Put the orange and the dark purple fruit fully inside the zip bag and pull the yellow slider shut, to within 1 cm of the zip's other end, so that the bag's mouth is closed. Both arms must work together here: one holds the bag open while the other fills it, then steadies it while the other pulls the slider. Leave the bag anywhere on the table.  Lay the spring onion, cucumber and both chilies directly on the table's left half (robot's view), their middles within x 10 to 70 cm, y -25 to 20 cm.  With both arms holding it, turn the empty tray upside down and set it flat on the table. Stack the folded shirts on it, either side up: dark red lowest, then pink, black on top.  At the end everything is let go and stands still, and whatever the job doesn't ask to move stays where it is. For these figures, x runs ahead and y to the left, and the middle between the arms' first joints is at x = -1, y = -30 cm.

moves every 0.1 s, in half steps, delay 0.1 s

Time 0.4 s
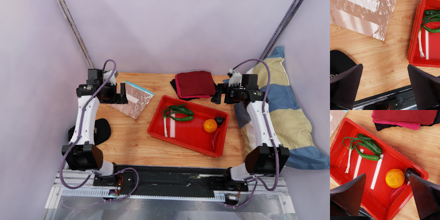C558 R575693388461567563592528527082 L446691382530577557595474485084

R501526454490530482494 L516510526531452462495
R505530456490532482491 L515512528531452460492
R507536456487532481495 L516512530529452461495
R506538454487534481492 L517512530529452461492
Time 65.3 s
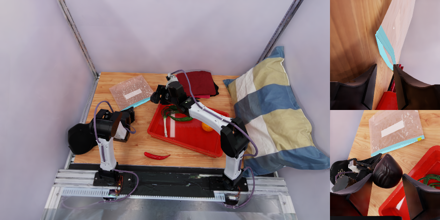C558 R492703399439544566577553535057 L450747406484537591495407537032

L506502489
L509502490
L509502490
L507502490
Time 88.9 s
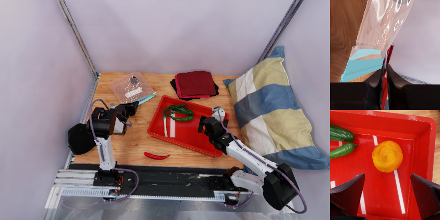C558 R570726366516558580598500481088 L459737414516527595495404528018

L504516498501504506500
L504514498
L504510498
hold
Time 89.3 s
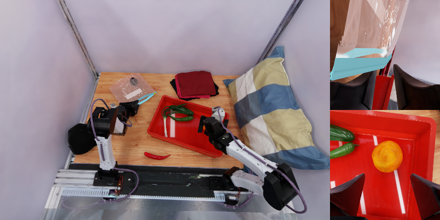C558 R570726366516558580598500481088 L459739414517528595497404529032

L503498492496486502500
L505500481493472503500
L499500483490472502500
L495488485492464501500
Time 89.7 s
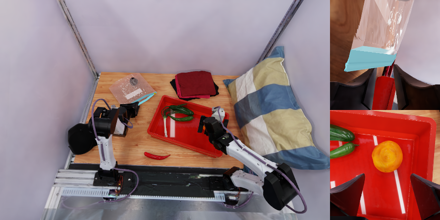C558 R570726366516558580598500481088 L460742412513531594499405531032

L477480493494460501500
L472484491492458501500
L470494487489460500500
L470498487489460500500
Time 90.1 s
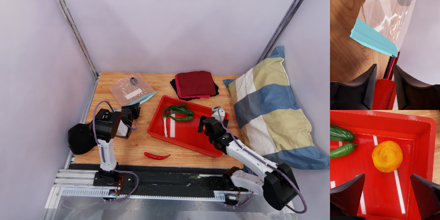C558 R570726366516558580598500481088 L460741410500533594498406533032

L466502487489458500500
L469502485489462500500
L474498490493470499500
L477492493496478500500
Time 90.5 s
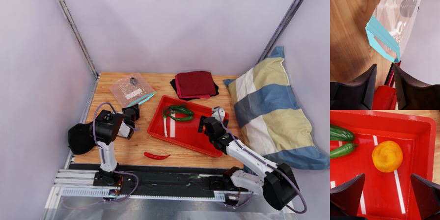C558 R570726366516558580598500481088 L458742408487537592495407537032

L481488495499484498500
L486486498499488498500
L490484498501490497500
L493484499501492497500
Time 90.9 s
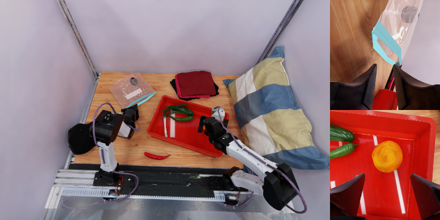C558 R570726366516558580598500481088 L457743408482539590494408538032

L493486499501492497500
L497494499
hold
L500504500
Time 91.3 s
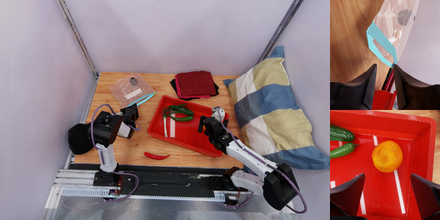C558 R570726366516558580598500481088 L456741408479538590492408537032

hold
hold
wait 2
R503528512 L504494509
R505556522 L506490515
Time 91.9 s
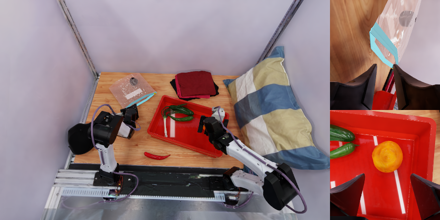C558 R570726366516557580598500481088 L455741407479539590492408538032

R505566522 L508488518502498499500
R511578521 L509482526
R509574526 L510480533502496499500
R509564535 L502486540
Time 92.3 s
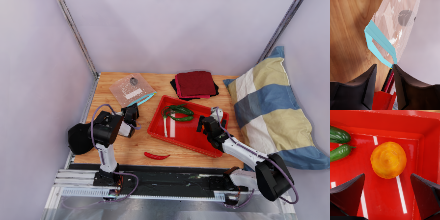C558 R571734370517558579598501479088 L456740409478539590492408538032

R509558535 L496492545
R507540530504494498500 L492502545
R506528524504494498500 L487514545
R505520511503494497500 L488524532494500501500
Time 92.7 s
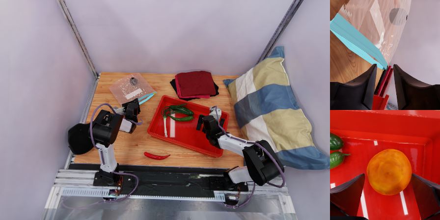C558 R572742376517558579598501478088 L458735415478536591490407535032

R504514500 L489524520494500501500
R504510494498496496460 L495520509495502502468
R506512489498496496460 L499518507496504502468
R507514486496496495460 L499516507496504502480
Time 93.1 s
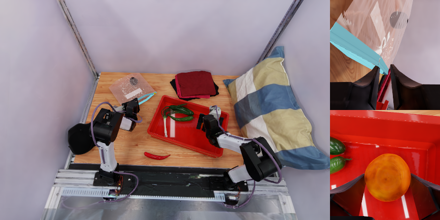C558 R572742379516557581598502479081 L456736418477537590490407535011

R507514486496498495460 L499520507495504502500
R507514486496498495460 L499516507
R507514486 L500510504
R505500487 L503480501506500493499
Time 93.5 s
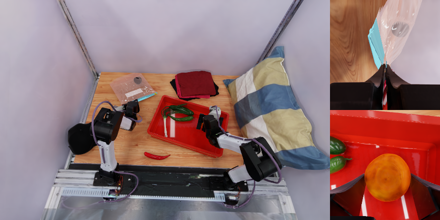C558 R572742379515556581598502480081 L456738418477538590490407537002

R502486486494500496490 L504452498514498483499
R499472487494500496490 L511428491514498478499
R496456491 L521404484513500475499
R488436499 L532388473509502476499
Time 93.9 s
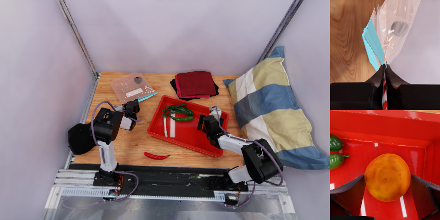C558 R573742377516558580598500481081 L457736419479538590487407536002

R479418507 L539390463502504479499
R474408509 L549406457495508483499
R476410506 L555418456489508485499
R481414502 L551418458487508486499
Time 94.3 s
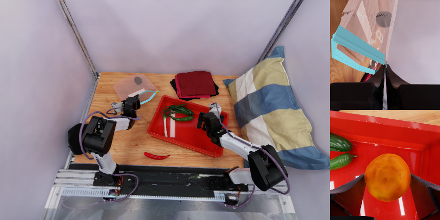C558 R570733377514558580599499483081 L461720415484537591481408534002

R483414501501506502490 L551418458488508488499
R488434499501506502490 L533442466491504489499
R494452501503506503490 L519468474494502492499
R499470498503506501490 L505492482495500493499
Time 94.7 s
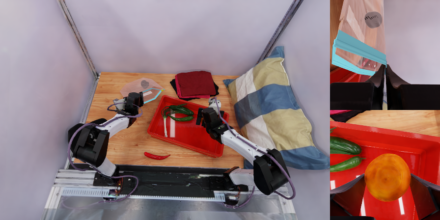C558 R568725377514559580599499483081 L468709411489541590479410539002

R497476499503506501490 L503496488498498495499
R497472503505506502490 L505488491501498493499
R494470507506506504490 L504484494504498494499
R495470509509506505490 L504480494504498494499
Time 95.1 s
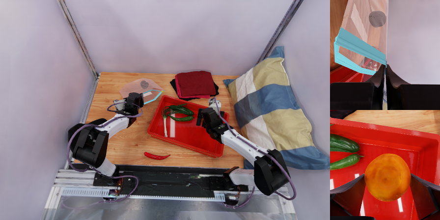C558 R568725376515560578598498482081 L468711410489545589479412542002

R497474508508504503490 L503480497505498496499
R499486503 L501484497
R500496500 L500492500
hold
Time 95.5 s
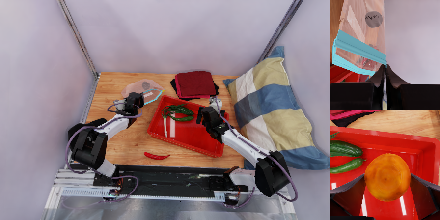C558 R568721377516557580598500480081 L469708409491544590477412541002

hold
L496500502
hold
hold
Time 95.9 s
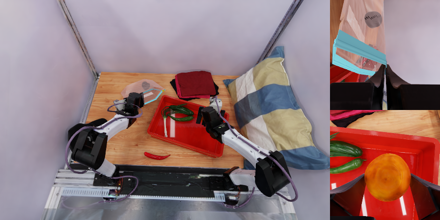C558 R568721377516557580598500480081 L469708409490543590477411540002

hold
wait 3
R469494509502490504490
R442488517502480505490
R415482526505472507490
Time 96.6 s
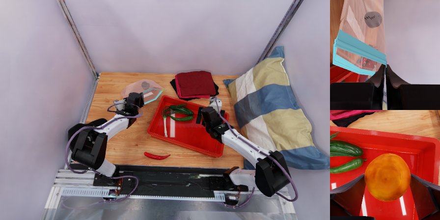C558 R566721377515557581598500481081 L469708409490543590477411540002

R424486527503474507490
R421484528505472507490
R418482527506470508490
R403476532508464509490
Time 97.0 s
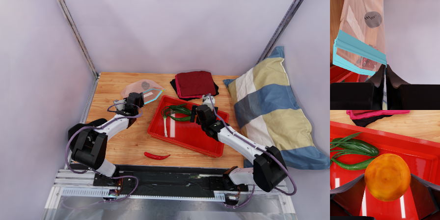C558 R556719380505556582600503492081 L469708409490543590477411540002

R418480527506470508490
R416480528508468508490
R413478530508468508490
R400476531508464509490
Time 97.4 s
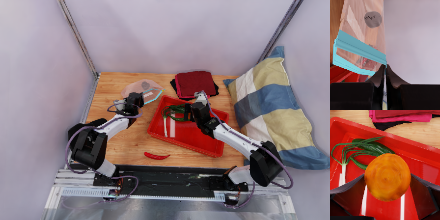C558 R545716383492555583600506505081 L469708409490543590477411540002

R414478527508468509490
R414476527508468509490
R411476526508466509490
R398472532508462509490
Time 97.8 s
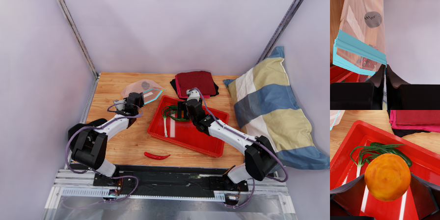C558 R533713386480552583598508519081 L469708409490543590477411540002

R413476525508466509490
R412476523508466509490
R409476522508466509490
R396472526511462510490
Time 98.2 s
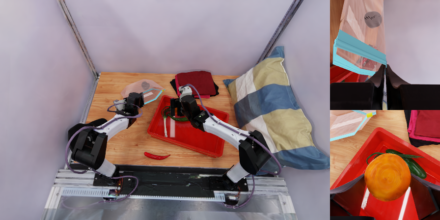C558 R522711390467550580594511532081 L469708409490543590477411540002

R411476522510466509490
R413476521510466509490
R411474522508464509490
R397470528511460510490
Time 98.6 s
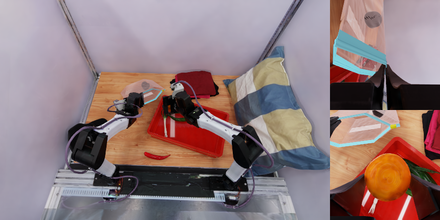C558 R510708393456547576589513544081 L469708409490543590477411540002

R413476521509466511490
R419494525508472508490
R420510533507476506490
R435508531507482506490
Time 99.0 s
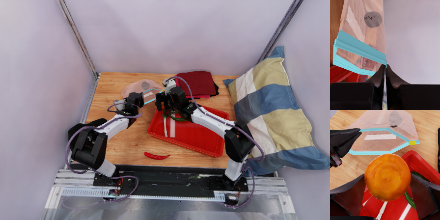C558 R499706397445544571583514554080 L469708409490543590477411540002

R440520533507486506490
R447524534504490505490
R443518545507492506490
R442520547507492506490
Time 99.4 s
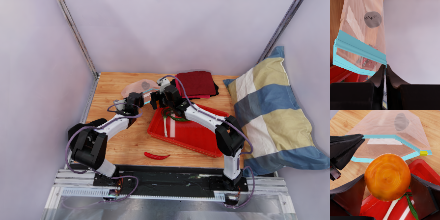C558 R491711403443544569581514557080 L469708409490543590477411540002

R459516531507492506490
R466512526507492506490
R467504525507492506490
R465500531507492506490
